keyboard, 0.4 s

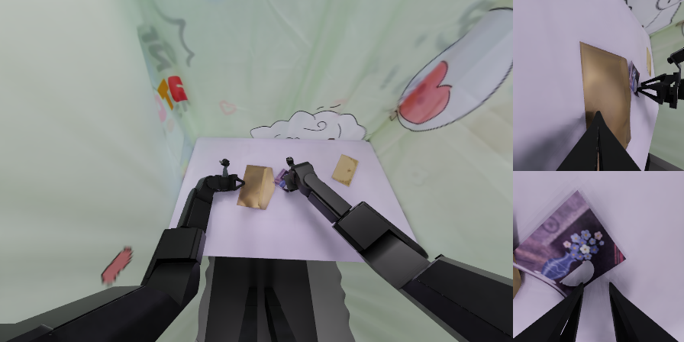R 178 614 273, 10 99 10, 96 -12 25, 37. L -65 609 287, 73 61 31, 68 -70 -22, 0. Base. Camera 629, 0 87 50, 100 0 0

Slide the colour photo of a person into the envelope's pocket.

R> f1 s2
